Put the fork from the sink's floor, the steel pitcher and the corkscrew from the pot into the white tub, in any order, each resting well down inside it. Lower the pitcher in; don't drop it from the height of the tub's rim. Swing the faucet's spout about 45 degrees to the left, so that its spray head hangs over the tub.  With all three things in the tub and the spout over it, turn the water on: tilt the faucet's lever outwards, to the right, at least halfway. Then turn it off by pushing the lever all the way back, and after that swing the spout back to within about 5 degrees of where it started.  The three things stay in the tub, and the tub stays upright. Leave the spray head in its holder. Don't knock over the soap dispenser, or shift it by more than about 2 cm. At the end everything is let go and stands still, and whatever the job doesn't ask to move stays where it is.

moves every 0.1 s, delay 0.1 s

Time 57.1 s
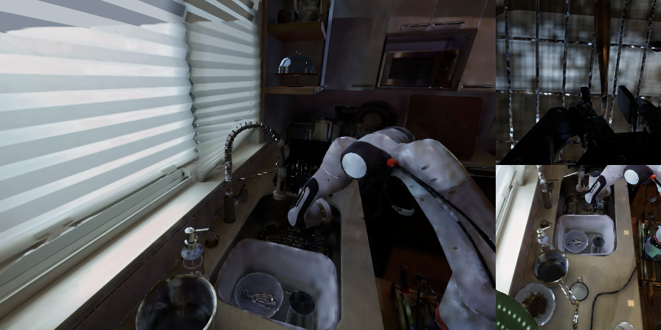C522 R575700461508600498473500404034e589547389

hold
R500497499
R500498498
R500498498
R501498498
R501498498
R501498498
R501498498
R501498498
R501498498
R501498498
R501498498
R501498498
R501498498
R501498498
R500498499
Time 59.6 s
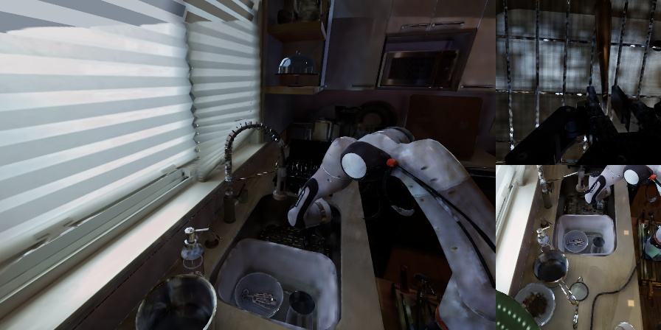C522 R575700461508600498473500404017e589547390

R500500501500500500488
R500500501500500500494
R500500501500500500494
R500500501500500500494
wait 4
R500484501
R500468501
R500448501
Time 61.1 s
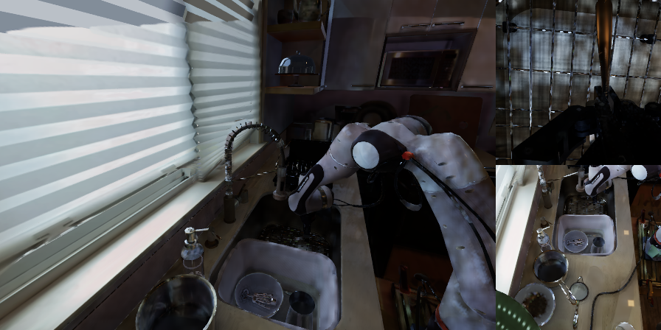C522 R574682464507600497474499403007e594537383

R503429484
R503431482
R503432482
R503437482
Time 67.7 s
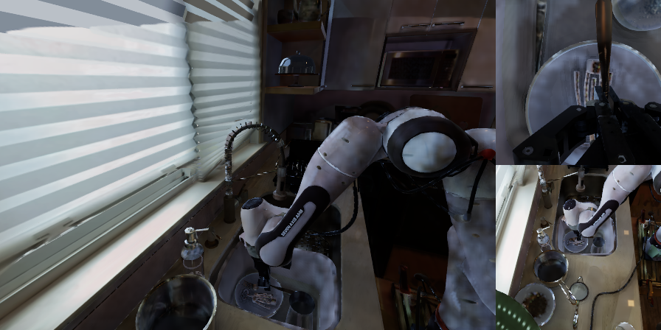C522 R520676391517599498479502402007e584528356

R491518500497501496494
R492517499497501496494
R493517498497501496494
R493517498497502496494
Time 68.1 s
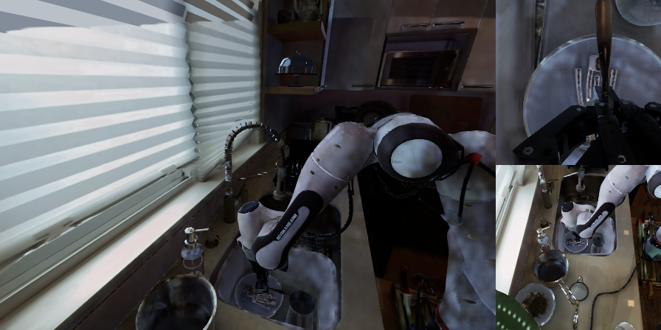C522 R519680392519598498479502402007e581531357

R494514498497502496494
R495511498497502497494
R495509498497501497494
R496507497497501497524
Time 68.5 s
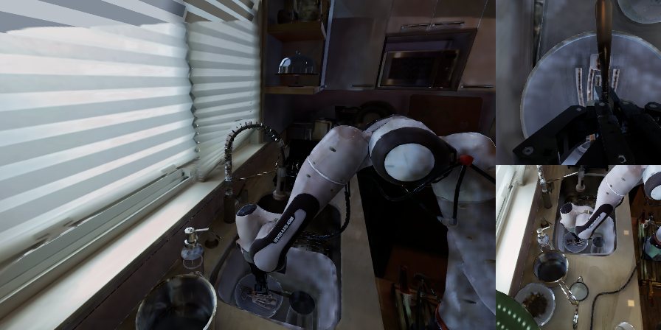C522 R518682392520598497479502402007e579532357

R496507497497501497524
R496507497497501497522
R496507498498501498513
R497506499
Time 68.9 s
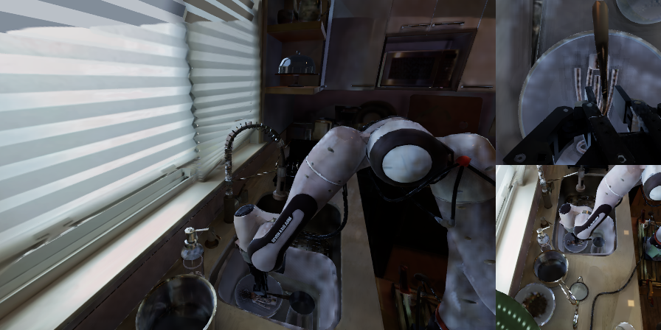C522 R518682391521598496479501402028e578533358

R498504499
hold
hold
R501498500
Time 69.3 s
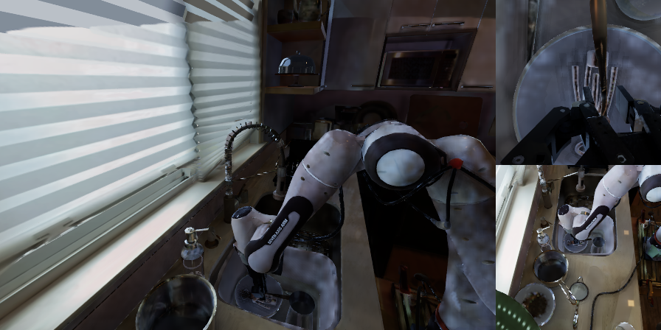C522 R517684391522597495478500402030e576535358

R501498501
R502498500
R502498500
R501498499
R501498499
R501498499
R501498500
R502498500
R502498500
R502498500
R502498500
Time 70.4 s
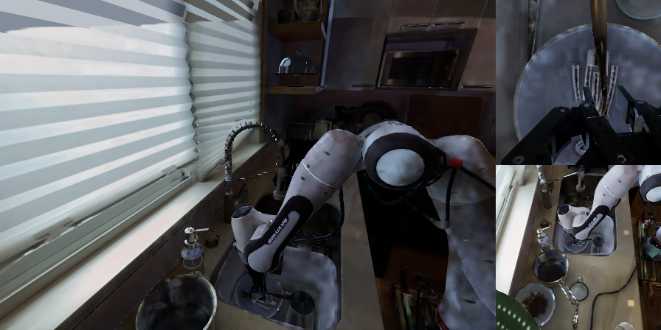C522 R517684391522597495478500403030e577535359

R502499499
R502500499
R502500499
hold
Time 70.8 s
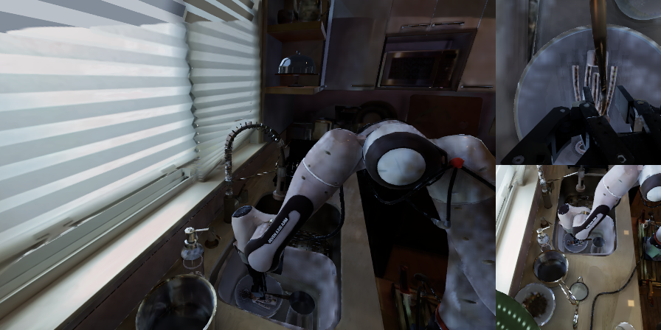C522 R517683391522597495477500403030e577535358

hold
hold
hold
R503482500501502504500
R507464500502504508500
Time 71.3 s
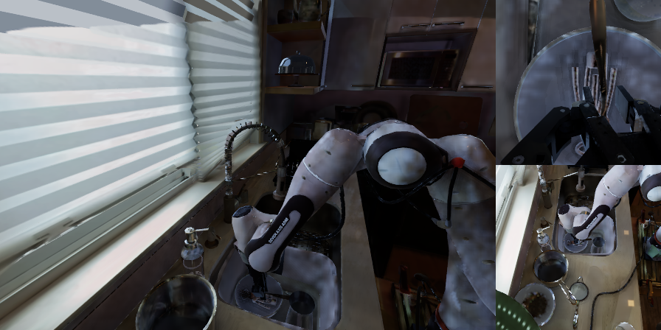C522 R517683391522597495477500403030e578534358

R512444500504506513500
R517430500505508516500
R524424503506510518506
R529423505507511519506
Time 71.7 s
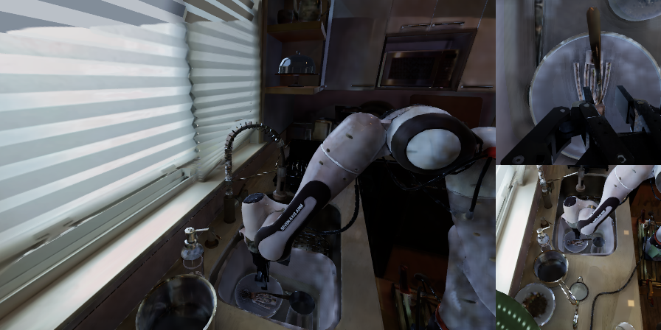C522 R518669392511599497474501404031e589525355

R533427510509512521511
R535431512510512522507
R536434514510512522512
R537436515511512522507
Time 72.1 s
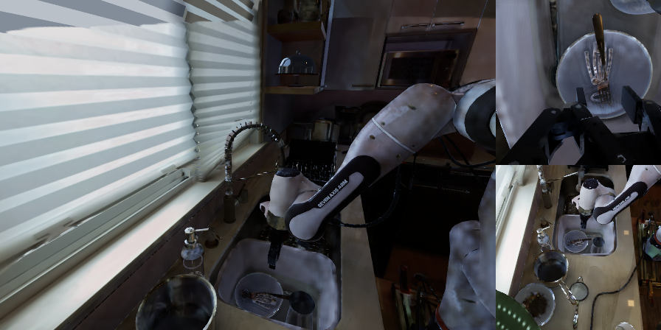C522 R526648396491599506463502407044e612513346

R536436517511512521511
R535436517512512522507
R533435517512511522512
R533434517512511522507
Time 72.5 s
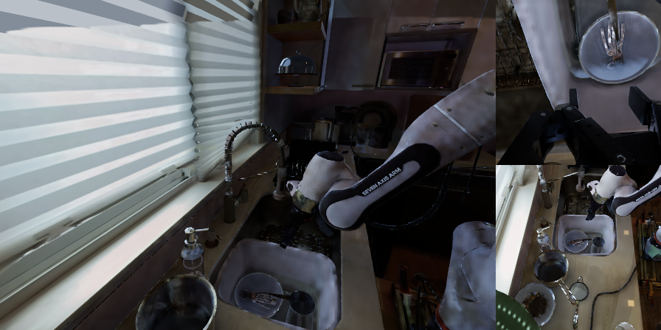C522 R536630402472594518453503412058e636510335

R531432519511511522512
R529431521511510521508
R522430526510509519506
R517430530510508517500
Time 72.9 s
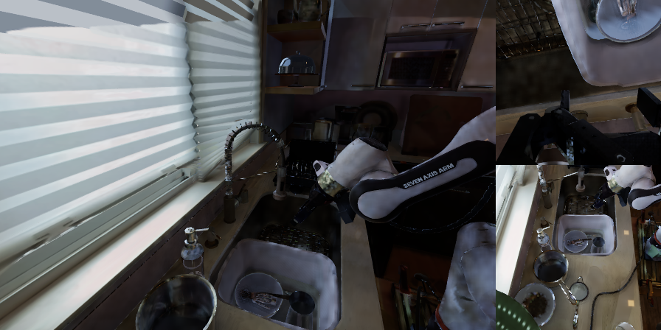C522 R544611409456584532443502418072e655515322

R508431536509506514500
R501433541508504511500
R489443544506502507500
R479453547505501505500
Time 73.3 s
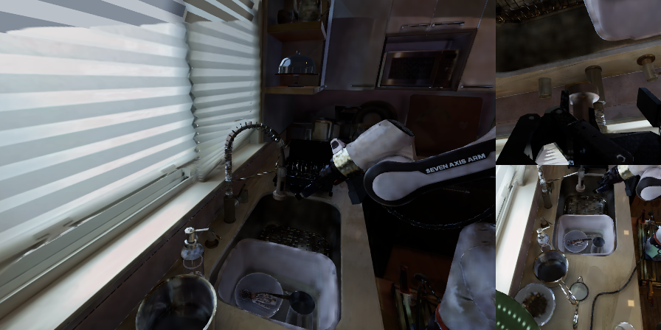C522 R548591417447574542438499422072e664520316

R471471543503501502500
R466486538
R465495533
R470498527
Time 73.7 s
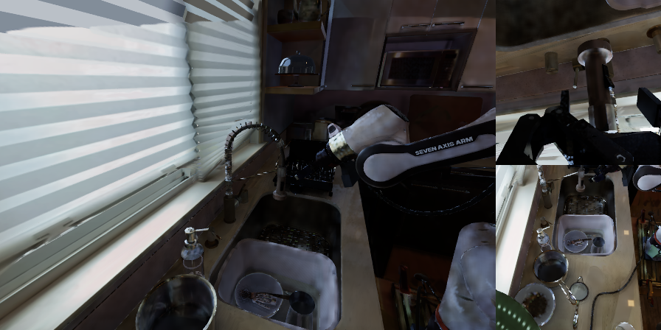C522 R543582425445571545437500423072e661518319

R473498525
R476497522
R477496520
R479496519
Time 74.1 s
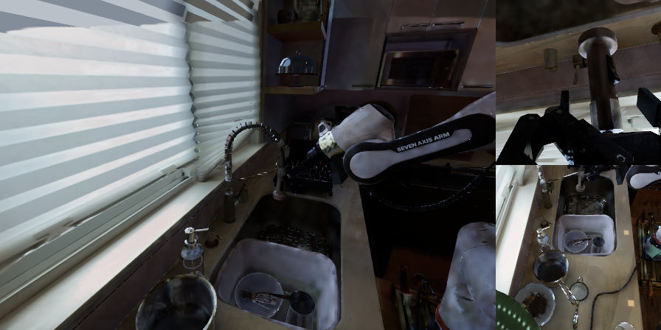C522 R538582429446571545437501422072e655514324

R480496518
R480497518
R480497517
R482497516
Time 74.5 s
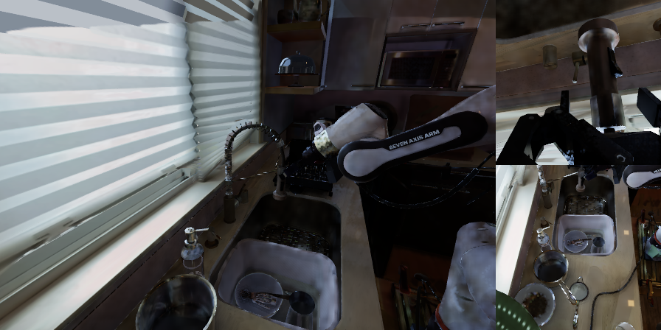C522 R535582431446571545437501422072e652513327

R484497515
R487497513
R488497512
R489497511
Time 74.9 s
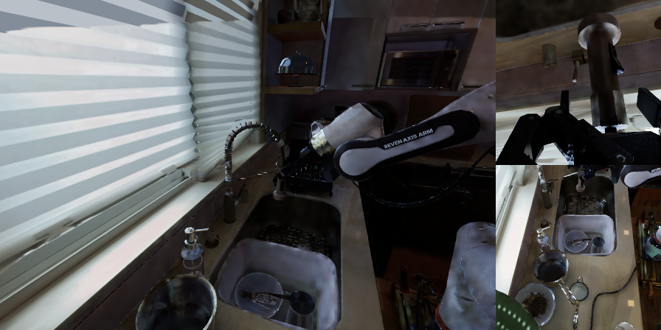C522 R534582432446571545437501422072e650513328

R489497511
R490498510
R493499507
R496500504
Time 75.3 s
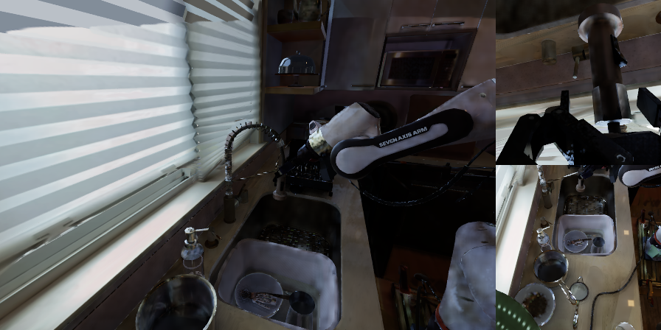C522 R532582434445571545437500423072e649512330

hold
hold
R502499498
R502499498
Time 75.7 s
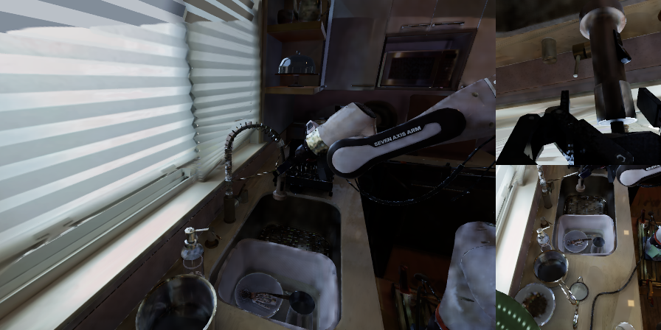C522 R531582435445571545437500423072e647512331

R502499498
R502499498
R502499498
R502499498
R502499498
R502500498
R502501498
R502502498
R502502498
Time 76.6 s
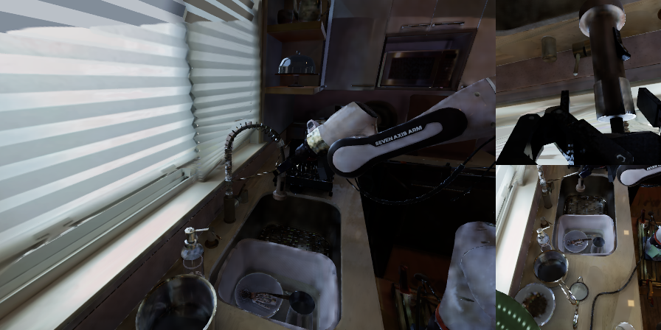C522 R531581435445570545437500423072e648512331

R502502498
R502501499
hold
hold
hold
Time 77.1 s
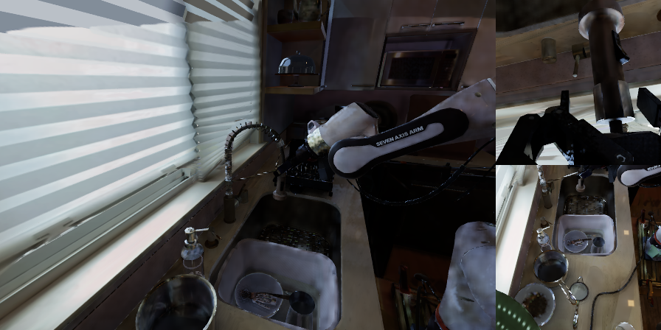C522 R531581435445571545437500423072e648512331

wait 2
R498500494500499500468
R495500489500499500468
R492500482500498500472
R489500476500498500481
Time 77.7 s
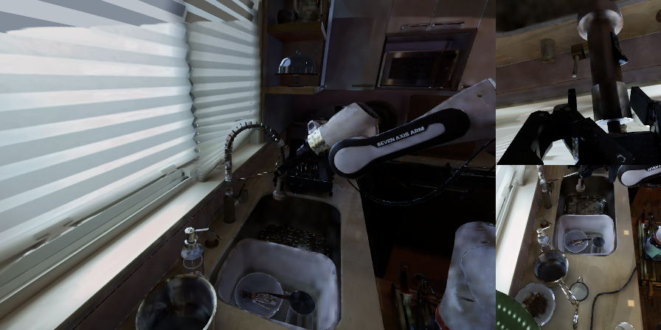C522 R531582434445571545437500422055e648512330

R484500469500498500490
R480500463500498500500
R474500459499497500500
R471499457
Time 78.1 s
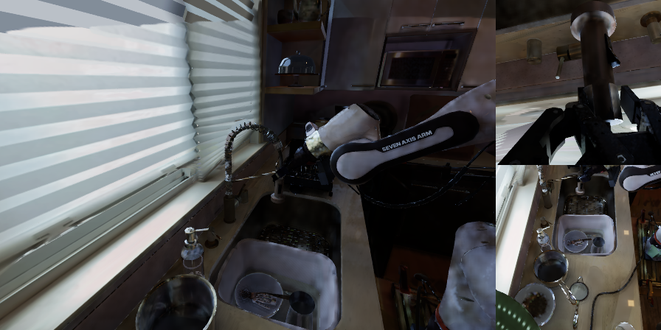C522 R527582426443570543441501420040e649512328

R478499469499499500500
R475500471499499500500
R473500472499498500500
R477500478
